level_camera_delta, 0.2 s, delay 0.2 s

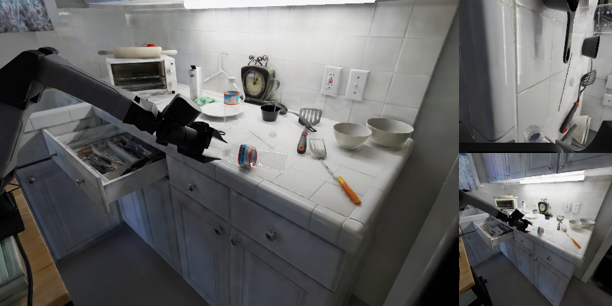R -26 342 662, 52 55 65, 35 -84 43, 51. Camera 388, 0 47 88, 100 0 0

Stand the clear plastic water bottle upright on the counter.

R506508510499499500499
